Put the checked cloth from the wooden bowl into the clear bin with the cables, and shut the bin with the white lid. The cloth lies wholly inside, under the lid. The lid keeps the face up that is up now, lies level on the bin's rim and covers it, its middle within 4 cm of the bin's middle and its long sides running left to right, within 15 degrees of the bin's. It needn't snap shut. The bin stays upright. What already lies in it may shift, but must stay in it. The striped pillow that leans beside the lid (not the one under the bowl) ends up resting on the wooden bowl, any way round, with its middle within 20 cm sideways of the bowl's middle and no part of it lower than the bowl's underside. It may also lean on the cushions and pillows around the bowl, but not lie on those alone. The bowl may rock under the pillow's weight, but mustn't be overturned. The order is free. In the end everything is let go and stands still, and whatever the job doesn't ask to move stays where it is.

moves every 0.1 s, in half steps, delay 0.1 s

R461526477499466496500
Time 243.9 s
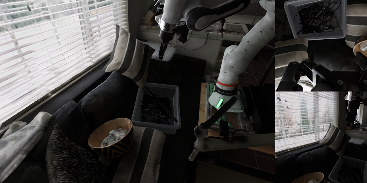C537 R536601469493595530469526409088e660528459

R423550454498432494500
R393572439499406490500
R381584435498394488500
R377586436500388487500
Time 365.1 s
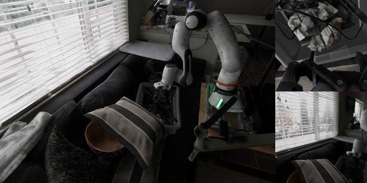C537 R544721486485597479585502448088e588562510

R452548478478532510500
R472530480485520505500
R484512484491512503500
R492500488494510502500
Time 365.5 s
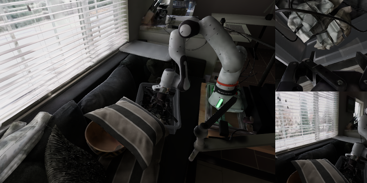C537 R538729485477593473577500437088e582573512

R497492491496508501500
R499490490497508499500
R501492491497506499500
R503492491
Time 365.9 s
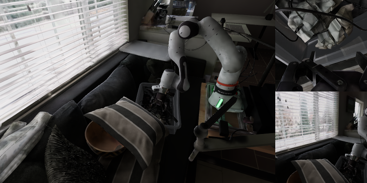C537 R537729485476593472576500435088e582574513

R503494491
R504494492
R507496496
R506496500
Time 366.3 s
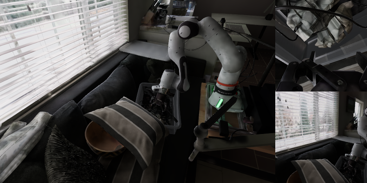C537 R536729484476593471575499434088e581574512

R505496503
R503494503
R501494504
R501494502
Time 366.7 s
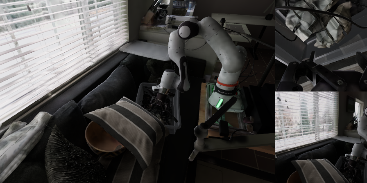C537 R537729483476593471575499434088e581574512

hold
hold
hold
hold
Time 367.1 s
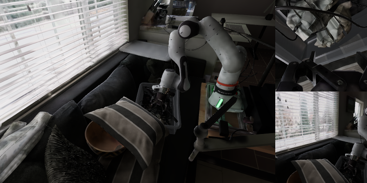C537 R537728484476593472575499434088e581573511

hold
R506508485
R511512469
R515518451
R516524434501496502500
R517528427501494502500
R519532426501494502500e458530438
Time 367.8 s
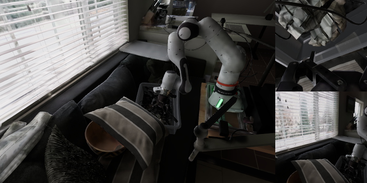C537 R539729477476593472574499433088e578574504

R512532435e468530454
R503528446
R491520454
R483514461
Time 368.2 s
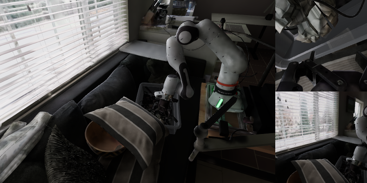C537 R541732467477593472575499434088e573576495

R478510465
R477508463501500504500
R475506464501502504500
R474504460501504504500e492508484
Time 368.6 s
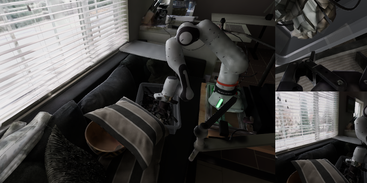C537 R540732463477593472575499434088e572576492

R473502458e494506487
R469498453499504504500
R467494452497504503500
R466494450497504503500
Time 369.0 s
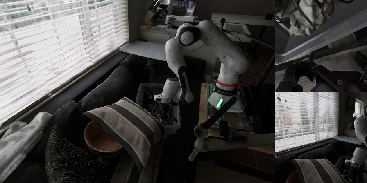C537 R538732459476594474573499431088e571576489

R464492449499504504500
R463492447499504504500
R463490441499504503500
R462490437497504503500
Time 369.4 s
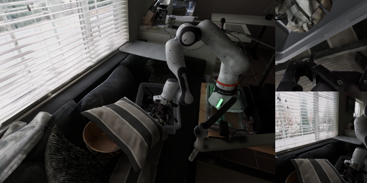C537 R537731455475594475571500429088e571575486

R463490441497504503500
R465492446
R473496465
R483498480
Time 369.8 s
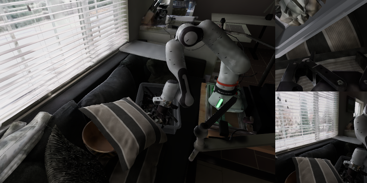C537 R535730449475593475569499428088e571574481

R494500494
R502500499e499506515
R511500502e499506517
R518500504
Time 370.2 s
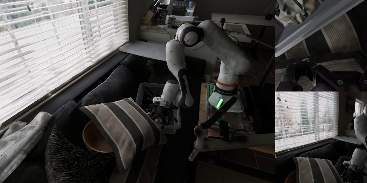C537 R535730449474593475569500428088e570574480

R516500503
R516500505
R514500504
R514500504
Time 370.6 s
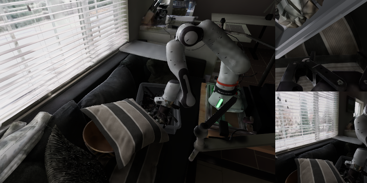C537 R538730450474593475569499427088e571574481

R509502503
R509502503
R510502505
R508502504e499510523
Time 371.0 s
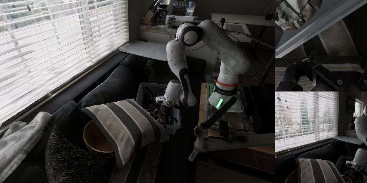C537 R540729450474593475569499427088e571574482

R504502505e499510523
hold
hold
R497504497
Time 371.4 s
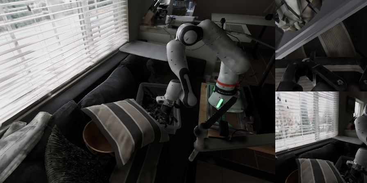C537 R541729451474593475569500427088e571574483

R497504497
R499504496
R499504498
R499506498
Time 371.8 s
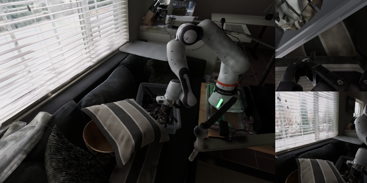C537 R541729451474593475569500428088e571574484

R499506498
R499506498
R497504499
R496502499
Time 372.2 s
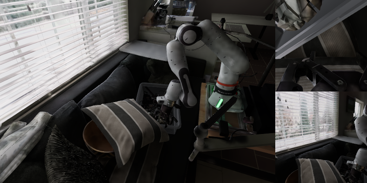C537 R541730451474593474569500428088e571575485

R496500499
R494500500
R505470515
R516440528
R527406548501508496500
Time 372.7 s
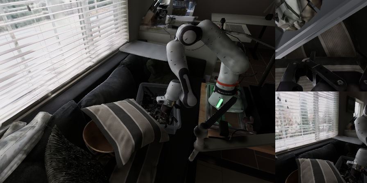C537 R541729451473593474569500427088e572574486

R539380561499514492500
R548370573498542475500
R553370581497570459500
R551380582495590447500
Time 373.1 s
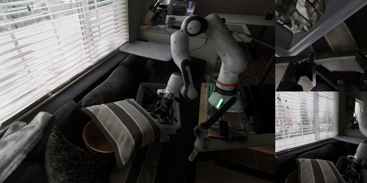C537 R542718460474593476559496419088e580562492

R547388583495602442500
R546400581495606441500
R546414580495608441500
R546430575493608441500
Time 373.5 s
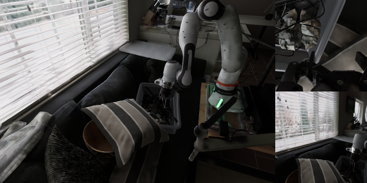C537 R545703471489597480510481402088e599544496

R538440568489610442500
R528452558485610444500
R520458552481610445500
R515462550478610446500
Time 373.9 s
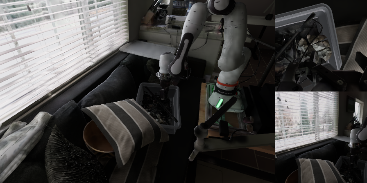C537 R550696481504597474452479415088e609538496

R511466551476610447500
R510466554472610448500
R506468555468610450500
R503470552463610451500
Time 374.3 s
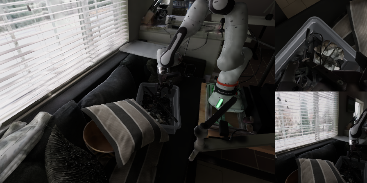C537 R551692489508590458411487456088e612538499

R500472551459610455500
R496474552456610456500
R494476553452610457500
R493476555447608461500
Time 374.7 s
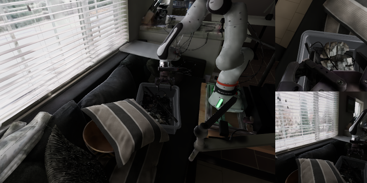C537 R551688498495580440401503512088e615539505

R489474556444608464500
R489474561441608469500
R488474563440606472500
R487472568437606477500
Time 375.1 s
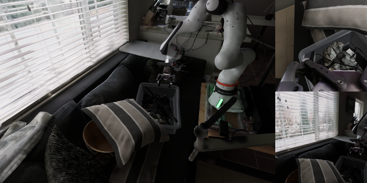C537 R549685508468565431423525559088e619542513

R486472572435604482500
R489472580432604487500
R492472583432602491500
R494472589430602498500
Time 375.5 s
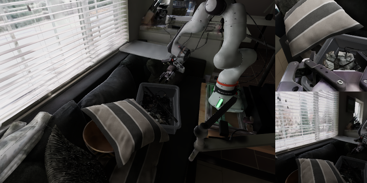C537 R546683521435549442465549580088e624544519

R495470592432602504500
R501470603432602510500
R507470609434602516500
R519470626436602524500
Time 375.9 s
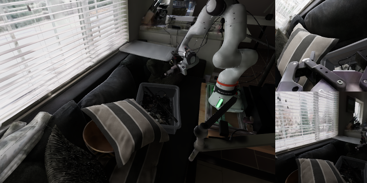C537 R545680538410533473506572569088e630547525

R532472639438602529500
R546472655443602536500
R556474665446602541500
R569478667453600548494
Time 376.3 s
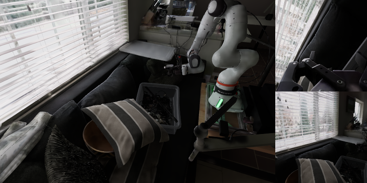C537 R549677561404519519525589538088e636550529

R580482661460598549494
R592488653467594553484e536550545
R602492645474592555489e544560549
R601504637481584551483
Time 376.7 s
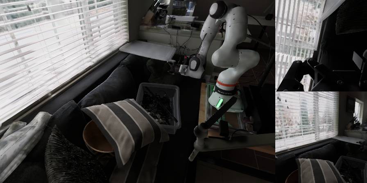C537 R562675587424507565517598510075e642556535

R596514634484576547492
R576532626490556539491e570596557
R555548619493536530500e573606554
R541562611497520522500
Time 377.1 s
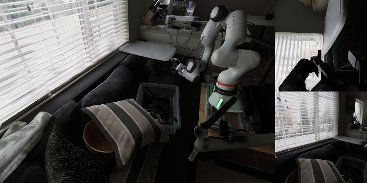C537 R576678606452501588501600500061e649565541

R533574605499510515500
R511558570499502511500e538586531
R494538538501496508500e526558521
R486518515500494506500
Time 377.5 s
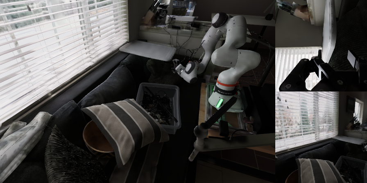C537 R582686620461499592495600499060e656577547

R484504503501492504500
R483496499501492504500
R485494499501492504500
R491496499501494502500
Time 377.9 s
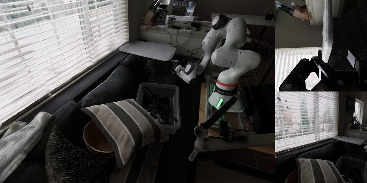C537 R581688621460498592494600499060e657581548

hold
hold
hold
hold
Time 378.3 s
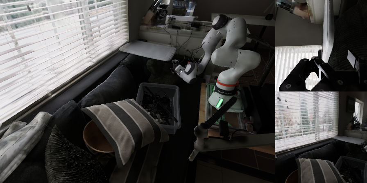C537 R581688621458498591494600499060e658581548

hold
hold
hold
hold
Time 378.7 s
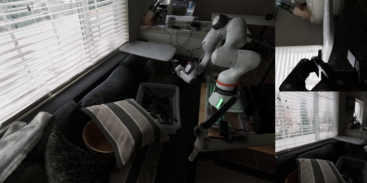C537 R581688621458498591493600499060e658581548

R493500530
R488500559501498502500
R486498559e516524505
R480498572501498502492e517532507
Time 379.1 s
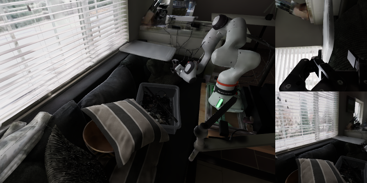C537 R581688625458498591493600499060e658581548

R478502573501498502492
R484506565500500500494
R484506560
R482506553e520542508
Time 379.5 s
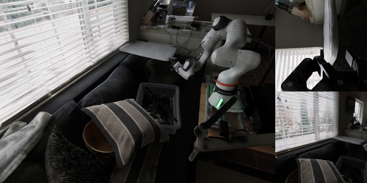C537 R578687634457498590492600499052e659584549

R479504545e522544508
R482504540
R493506528
R491508522502502499493
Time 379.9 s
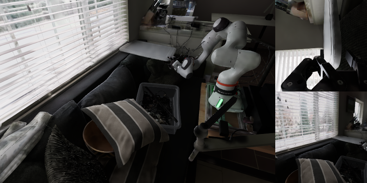C537 R576687641456498590491600498052e661588550

R487506519501500497493e520534504
R486504520501500497495e522534503
R488502521
R491502522
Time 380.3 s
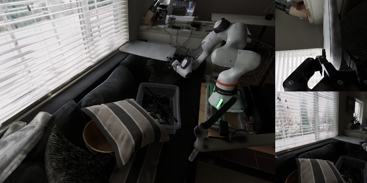C537 R575687643456498590490599497045e663591550

R489504518
R487502513503500495460e511526502
R489502506503500495460e511522501
R493502504503502497460
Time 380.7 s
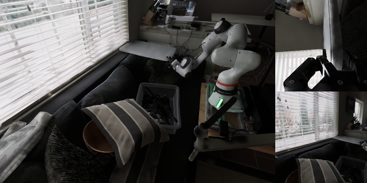C537 R574687646456498590490599497038e664593550

R496504501503502497468
R496504499501502497477
R496504499501502497485
R496504499501500497485
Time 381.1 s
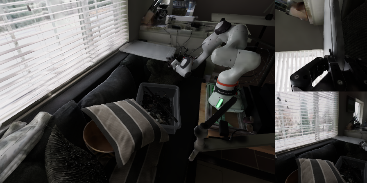C537 R574687646456498590491600498015e665595550

R496502499501500497485
R496502499
R496502499
R496502499
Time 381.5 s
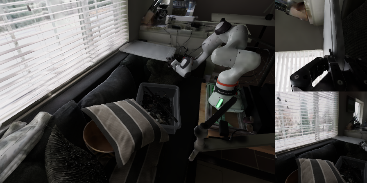C537 R574688646457498590491600498015e666596550

R496502499
R496502499
R496500499
R496500499
R496500499
R496500499
R496500499
R496502499
R496502499
R496502499
R496502499
R496502499
R496500499
hold
R501500497
R506500494
R523496486
R537494477
R558486466e556478479
R581480454e572466469
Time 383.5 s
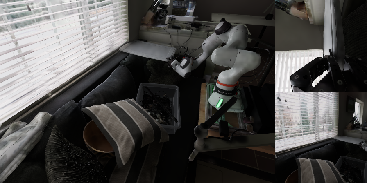C537 R574688646456497590492600499015e667595550

R601458443
R611434435498500501490
R607400430
R597366429503496501490
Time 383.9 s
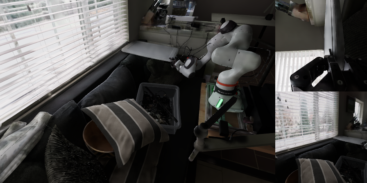C537 R584686641456498590492600499015e674592546

R567378442503494501490
R561364442504492501490
R556350441506490504490
R544370449506492506490
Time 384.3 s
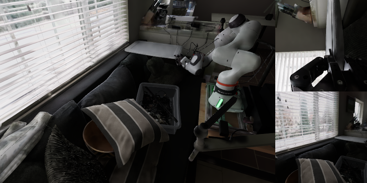C537 R593675636456499590494600498015e682580539

R553360444506490506490
R562356439504486507490
R552380447504488507490
R562374439504482505490
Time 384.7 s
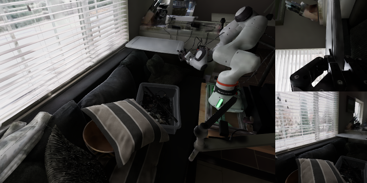C537 R598660632452497588493600500015e685567530

R567370431504476505490
R573364423502464506490
R562392435499472504490e438372390
R564402432497468503490e419380392
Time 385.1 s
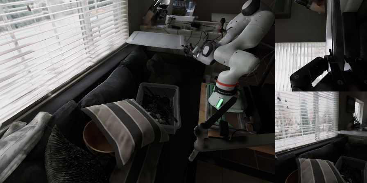C537 R606645626442494581492600502015e685554518

R556412428496464501490
R553406425497458505490
R555404426496456508490
R558406428495456510490
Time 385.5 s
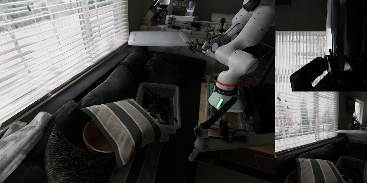C537 R614636620427496569495600501015e679543507

R554416433495456510490
R550420443495454510490
R542428454493454511490
R536432463494456513490
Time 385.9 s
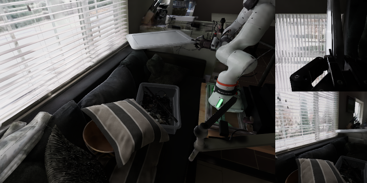C537 R621628612413499550498600499015e676538501

R528438471492456513490
R523444480492456515490
R517452488491454516490
R509458495491454516490
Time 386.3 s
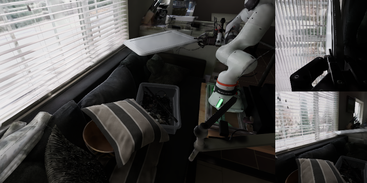C537 R624624608404504529503600498015e679540502

R503466501491454516490e553562556
R499472503489454516490
R496476506488452515490
R496480506489452512490
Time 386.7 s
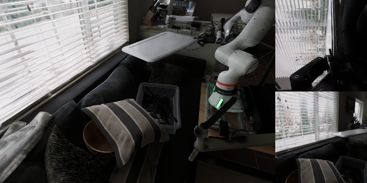C537 R623624609400506507506600499015e685547509

R496484508491452510490
R497488509490452508490
R495494510491454505490
R495498510492454503490
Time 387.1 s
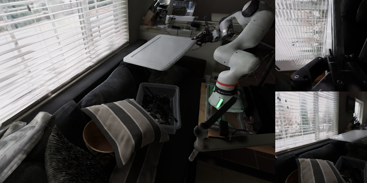C537 R619627611402510484510599502015e687558520

R493504511494456500490
R495506510495458497490
R500496506494470500490e473560558
R504492505492474501490e470550550
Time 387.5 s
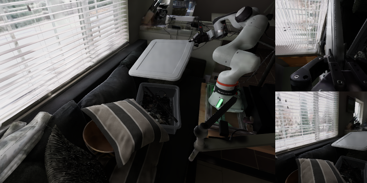C537 R616634614408517464515598508015e685569531

R507486502492478501490
R509482497494478500490
R511478494492482501490
R510476492491484503490
